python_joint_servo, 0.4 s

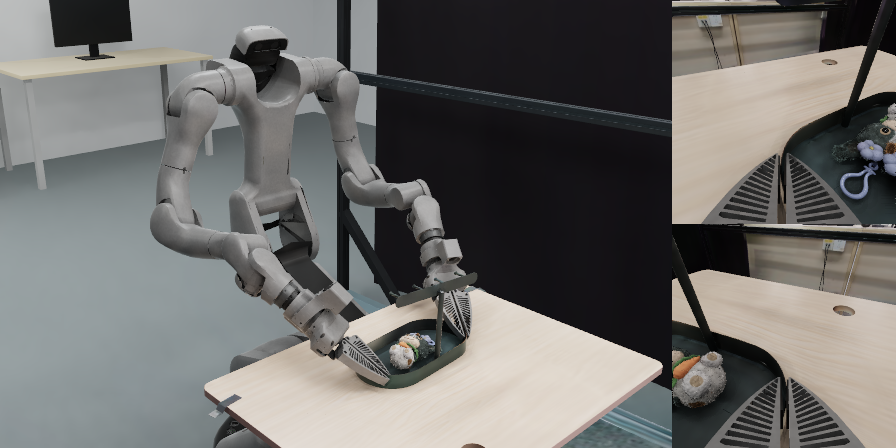R joints -81 -23 -2 -99 6 -42 30, 395 -202 27, 73 38 -57, 47 -88 0, 5. L joints 81 11 14 -107 -4 52 -13, 380 68 26, 74 -35 -58, -43 -90 0, 5. Base. Camera 1350 -1152 849, -71 61 -34, 65 76 0
right.servo_j([-1.413, -0.396, -0.037, -1.734, 0.104, -0.741, 0.531])
right.gripper.move(0.005)
left.servo_j([1.419, 0.193, 0.245, -1.867, -0.076, 0.899, -0.225])
left.gripper.move(0.005)
base.move(0.000, 0.000, 0.000)

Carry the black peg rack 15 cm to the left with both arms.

right.servo_j([-1.411, -0.399, -0.034, -1.754, 0.107, -0.763, 0.535])
right.gripper.move(0.000)
left.servo_j([1.416, 0.193, 0.241, -1.886, -0.077, 0.923, -0.228])
left.gripper.move(0.000)
